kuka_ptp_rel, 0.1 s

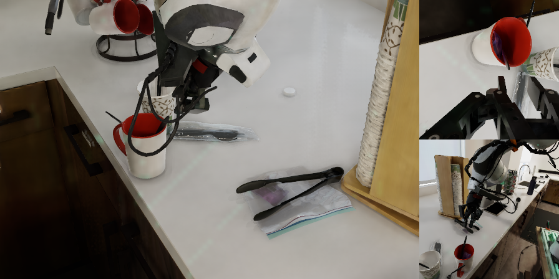R joints -3 8 12 -126 41 131 12, 535 187 189, -2 53 -85, 53 72 44, 32. Camera -66 -501 756, 57 58 -58, 71 -70 -1

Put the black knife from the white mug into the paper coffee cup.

PTP_REL {A1 0.11, A2 0.30, A3 0.28, A4 -0.17, A5 0.21, A6 0.57, A7 -0.12}
GRIP(32.0)
